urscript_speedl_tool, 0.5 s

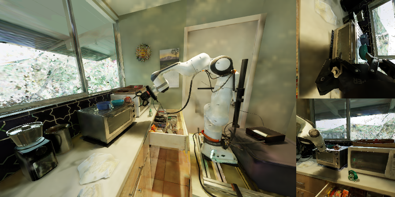R -125 221 820, -84 49 -22, -53 -82 22, 88. Camera 503, -1 22 98, 100 5 0

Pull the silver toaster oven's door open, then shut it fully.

speedl(in_tool([-0.001, 0.000, 0.001, 0.00, 0.00, 0.00]), a=5)
rq_move(0)
